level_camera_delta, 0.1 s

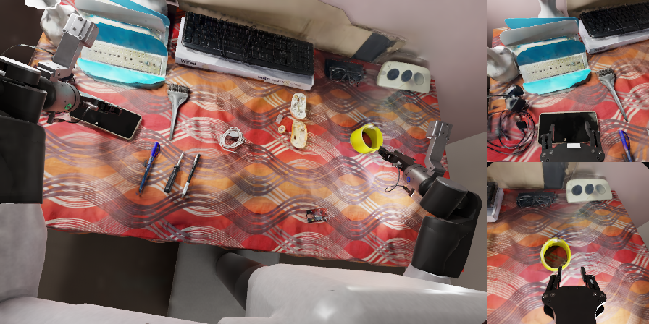R 624 611 251, 24 72 65, 96 -9 -25, 42. L -221 625 318, 14 90 42, 95 0 -32, 70. Camera 695, 22 93 28, 97 -23 0

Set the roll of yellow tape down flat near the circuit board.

R501504506500500500499 L501503505500500500500
